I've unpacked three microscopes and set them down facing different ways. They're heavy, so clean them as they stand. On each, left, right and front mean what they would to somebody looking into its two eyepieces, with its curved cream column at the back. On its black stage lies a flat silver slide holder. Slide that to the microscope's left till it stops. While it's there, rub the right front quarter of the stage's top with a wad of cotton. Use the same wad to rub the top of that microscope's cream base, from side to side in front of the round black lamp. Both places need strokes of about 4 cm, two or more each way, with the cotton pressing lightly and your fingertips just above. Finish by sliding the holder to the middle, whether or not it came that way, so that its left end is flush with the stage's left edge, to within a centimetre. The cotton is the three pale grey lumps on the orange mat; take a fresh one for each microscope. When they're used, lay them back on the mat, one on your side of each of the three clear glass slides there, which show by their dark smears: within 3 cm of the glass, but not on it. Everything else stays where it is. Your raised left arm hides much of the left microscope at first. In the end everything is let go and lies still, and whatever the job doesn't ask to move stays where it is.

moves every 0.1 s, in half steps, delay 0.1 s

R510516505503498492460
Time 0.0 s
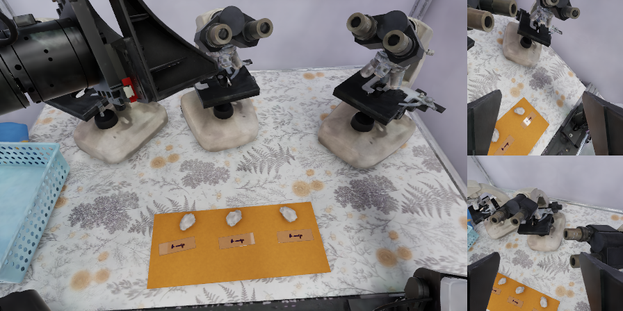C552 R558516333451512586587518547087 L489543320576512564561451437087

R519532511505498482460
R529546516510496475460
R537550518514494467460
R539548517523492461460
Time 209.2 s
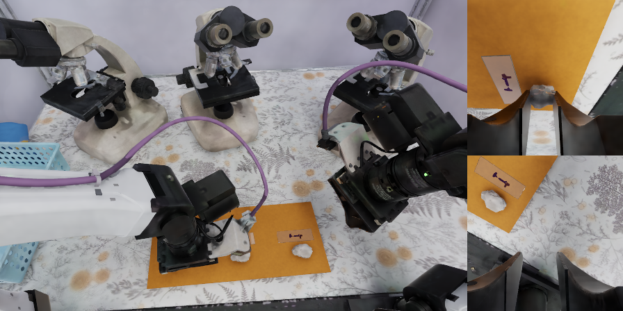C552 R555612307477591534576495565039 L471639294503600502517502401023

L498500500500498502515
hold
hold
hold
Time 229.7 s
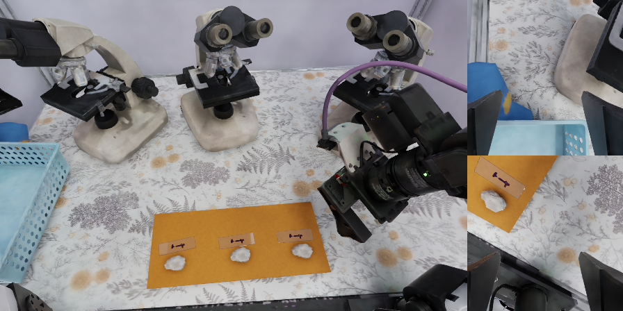C552 R555612307477591533576495565087 L375594362508545589598483500086

L494548409477492519500
L493542427479494515500
L495534428479496517500
L499534424477498519500
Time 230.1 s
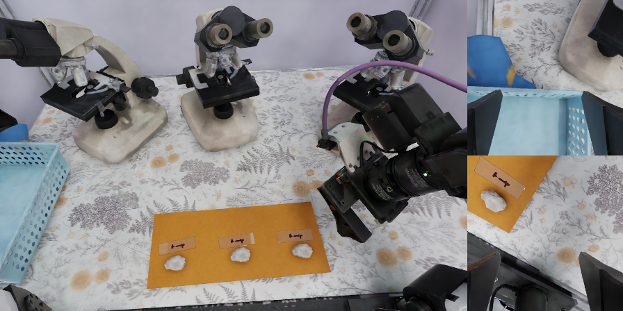C552 R555612307477591533576495565087 L376596351503551586599489503086

L506544406473498518500
L503538426477498515500
L507524426477502517500
L511518427475504516500
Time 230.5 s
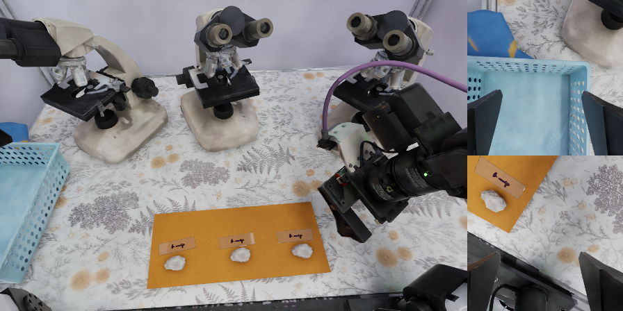C552 R555612307477591534576495565087 L378597341500556583600496503086

L513522427473504514500
L522498431477506511500
L528488444480510507500
L523486455482508503500
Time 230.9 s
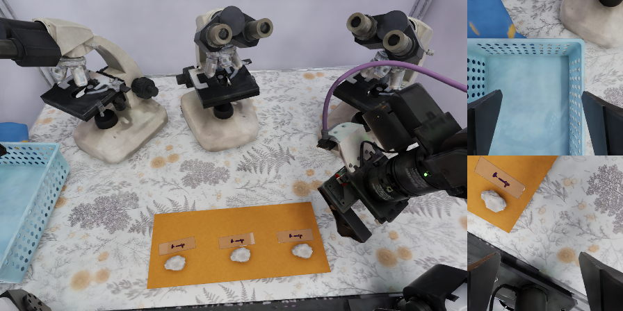C552 R555612307477591534576495565087 L382594332499560580600503499086

L518470473488508501500
L513466487494508500500
L512468493496508496500
L512474497496508496500
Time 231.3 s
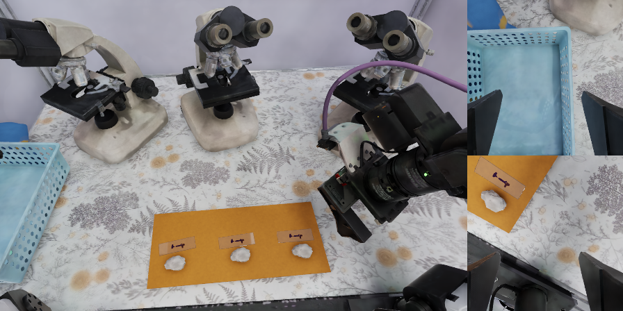C552 R555612307477591534576495565087 L386589328501563578600504495086

L510478499498506496500
L508480501498506496500
L506482502498506496500
L504480504500506496500
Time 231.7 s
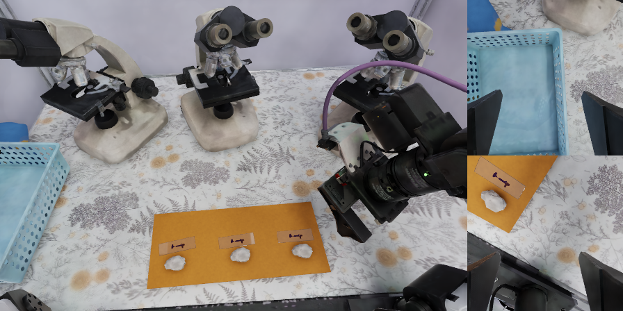C552 R555612307477591534576495565087 L389586327504563578600502493086

L504482506500506498500
L504484506498506498500
L500488506
L498492506
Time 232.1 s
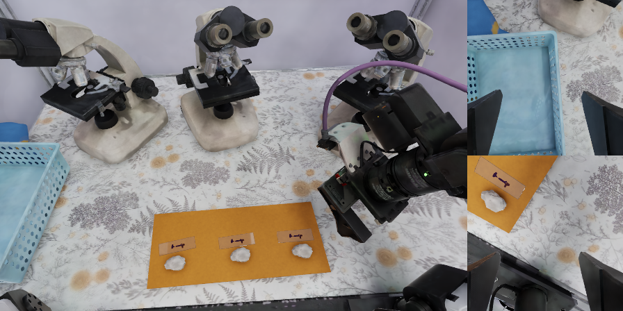C552 R555612307477591534576495565087 L390583327506562578600501492086

L495498508
L495502508
L494502508
L492502507
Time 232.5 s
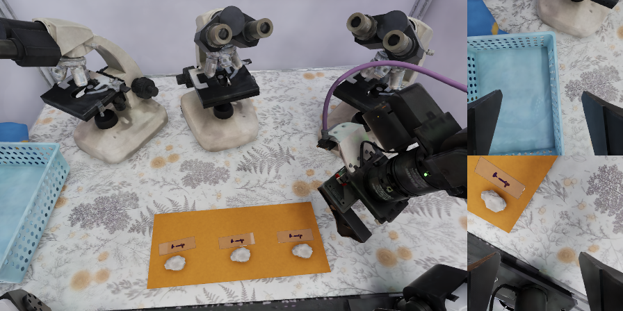C552 R555612307477591534576495565087 L390582327506562578600501492086

L492502507
L496506506
L498504502
hold
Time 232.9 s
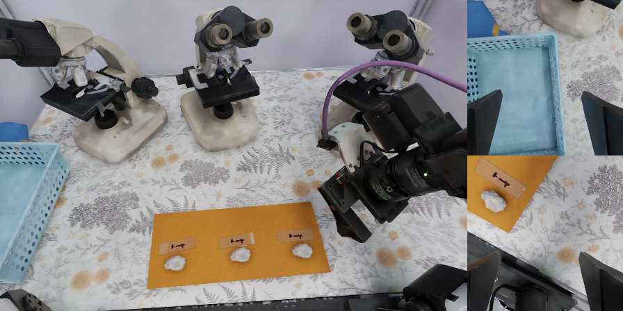C552 R555612307477591534576495565087 L389583328507563577600501491086

hold
hold
hold
hold
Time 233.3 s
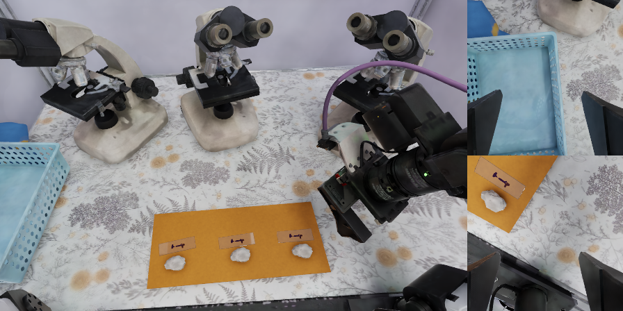C552 R555612307477591534576495565087 L389582328507563577600501490086

hold
hold
hold
hold
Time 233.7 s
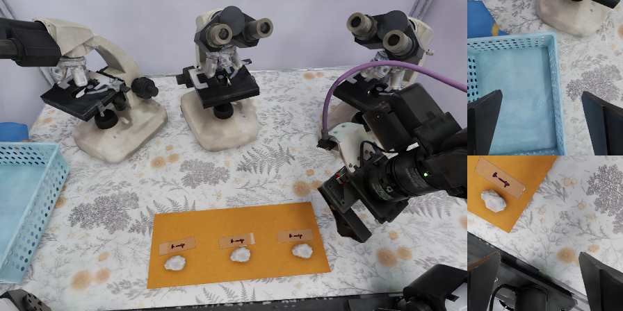C552 R555612307477591534576495565087 L389582328507563577600501490086

hold
hold
hold
hold
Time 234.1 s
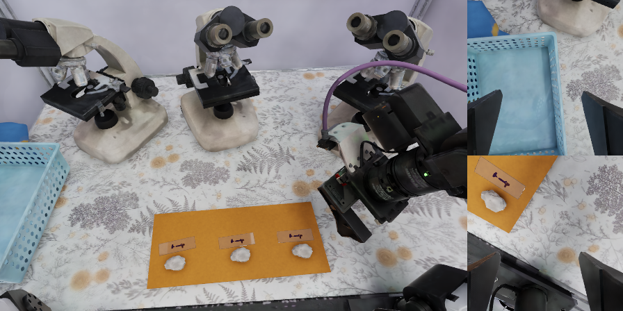C552 R555612307477591534576495565087 L389582328507563577600501490086

hold
hold
hold
hold
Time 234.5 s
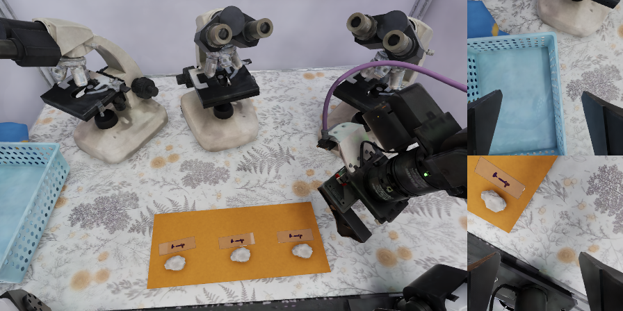C552 R555612307477591534576495565087 L389582328507563577600501490086

done
